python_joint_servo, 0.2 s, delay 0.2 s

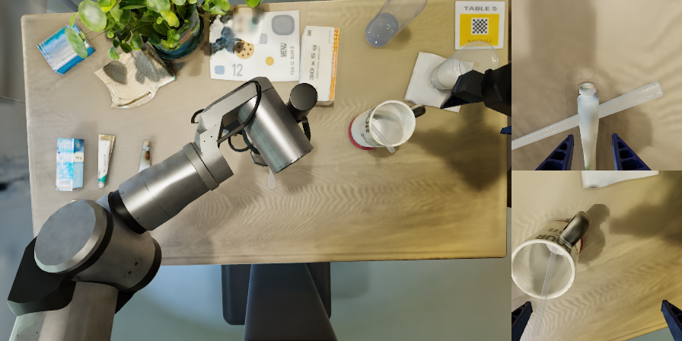R joints -85 -78 75 -90 -101 83 -33, 388 -313 245, 0 0 -100, -40 -91 0, 103. L joints -64 17 -61 -65 57 80 -38, 374 0 31, 0 -1 -100, 94 -34 0, 32. Camera 333 25 699, -5 2 -100, -3 -100 -2
right.servo_j([-1.478, -1.353, 1.313, -1.575, -1.763, 1.441, -0.579])
right.gripper.move(0.103)
left.servo_j([-1.110, 0.288, -1.057, -1.130, 0.986, 1.393, -0.667])
left.gripper.move(0.032)

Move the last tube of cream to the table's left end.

left.servo_j([-1.098, 0.271, -1.065, -1.082, 0.984, 1.365, -0.641])
left.gripper.move(0.025)
